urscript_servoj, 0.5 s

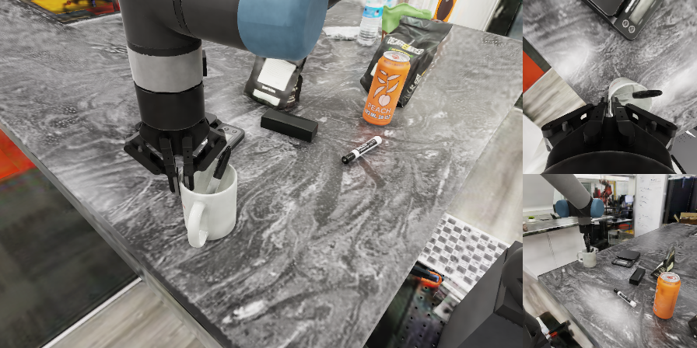R joints -170 -74 113 -129 -90 52, 493 221 90, 0 0 -100, -67 -74 0, 6. Camera 207 454 416, 42 -64 -65, -80 -59 6
servoj([-2.9685, -1.2844, 1.9667, -2.2487, -1.5744, 0.9081])
rq_move(236)

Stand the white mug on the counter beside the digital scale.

servoj([-2.9672, -1.3145, 1.9422, -2.1959, -1.5756, 0.9088])
rq_move(255)
